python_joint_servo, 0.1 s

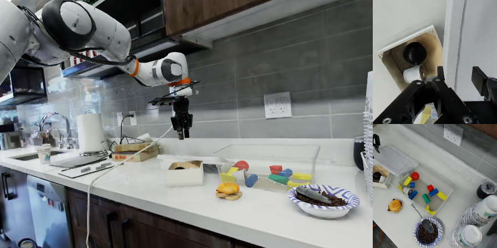R joints 12 35 -12 -74 7 110 85, 730 50 169, 1 2 -100, 100 9 2, 43. Camera 0 -520 279, 80 60 -6, 59 -80 -10
arm.servo_j([0.210, 0.617, -0.204, -1.295, 0.130, 1.919, 1.477])
arm.gripper.move(0.043)

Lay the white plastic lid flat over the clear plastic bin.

arm.servo_j([0.222, 0.676, -0.213, -1.213, 0.120, 1.877, 1.539])
arm.gripper.move(0.044)
